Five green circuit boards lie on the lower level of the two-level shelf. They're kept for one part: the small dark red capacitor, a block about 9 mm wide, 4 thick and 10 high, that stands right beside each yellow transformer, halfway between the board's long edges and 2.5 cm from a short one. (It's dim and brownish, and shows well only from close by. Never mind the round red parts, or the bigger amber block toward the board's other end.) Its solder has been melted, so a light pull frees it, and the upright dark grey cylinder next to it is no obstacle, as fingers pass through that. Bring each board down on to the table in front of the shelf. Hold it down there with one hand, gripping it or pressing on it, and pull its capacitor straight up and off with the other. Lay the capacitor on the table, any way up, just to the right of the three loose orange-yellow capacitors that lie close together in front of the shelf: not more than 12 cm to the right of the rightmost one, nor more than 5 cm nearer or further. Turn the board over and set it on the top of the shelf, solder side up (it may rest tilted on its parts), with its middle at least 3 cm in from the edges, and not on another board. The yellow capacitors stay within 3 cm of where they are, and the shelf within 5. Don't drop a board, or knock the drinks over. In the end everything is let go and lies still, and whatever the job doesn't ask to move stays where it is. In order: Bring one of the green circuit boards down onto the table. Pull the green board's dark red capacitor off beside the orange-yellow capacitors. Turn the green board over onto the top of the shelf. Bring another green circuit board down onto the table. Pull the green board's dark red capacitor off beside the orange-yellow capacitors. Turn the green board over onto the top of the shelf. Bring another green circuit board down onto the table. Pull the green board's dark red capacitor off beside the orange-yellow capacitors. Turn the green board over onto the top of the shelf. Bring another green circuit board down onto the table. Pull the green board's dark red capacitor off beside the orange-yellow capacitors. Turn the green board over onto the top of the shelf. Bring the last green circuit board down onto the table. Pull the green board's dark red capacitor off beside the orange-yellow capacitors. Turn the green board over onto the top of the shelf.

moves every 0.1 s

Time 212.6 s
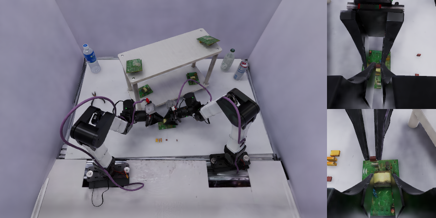C560 R504728364408537489489501599028 L504715361597519516517499401007

R501502498
R500501498
hold
hold
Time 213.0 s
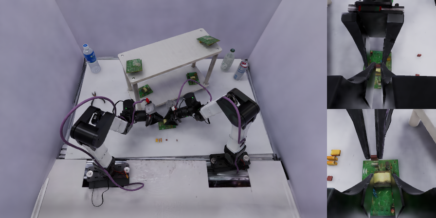C560 R505728363408538489489502599028 L504715361597519516517499401007

hold
hold
L494514494495496507500
L488527488491493514500
L487540467487489529500
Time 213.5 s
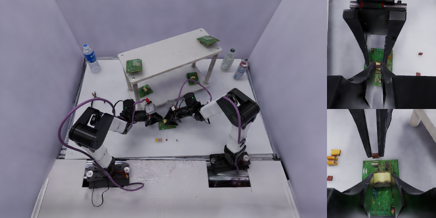C560 R505728363408538489489502599028 L502716361595523520521499402007

L488551446483487542500
L510548433484490548500
L522544436487491551500
L528539457491493541500
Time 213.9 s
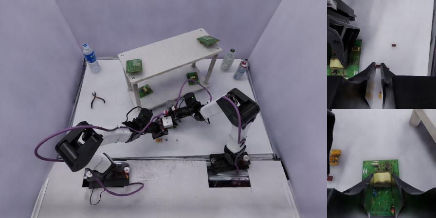C560 R505728363408538489489502599028 L513721341582556515518500402007

L528528477495494528500
R500501498499500500490 L511530494496493516500
R501502497498500499490 L502531498497495509500
R503497495496500498490 L497526498497496505500
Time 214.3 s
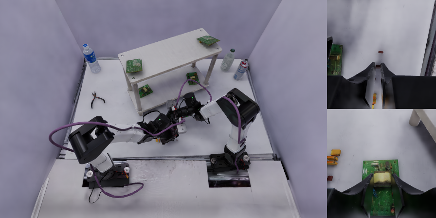C560 R505728363408538489489502599028 L518728337571569515520501402007

R505491492494500496490 L498520498498497503500
R506473491493500496490 L497516496498498503512
R505455492494500496490 L495515494498498504512
R502439497496500498490 L492515492497498505510
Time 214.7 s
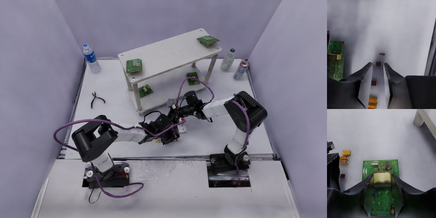C560 R507721361409540488489506599028 L519730338571569516520501402018

R499432500 L490515491496498506500
R500433500498500499490 L488507490495498507500
R501437500498500498490 L487498488494498507500
R500439502505500501490 L485476489496498502500
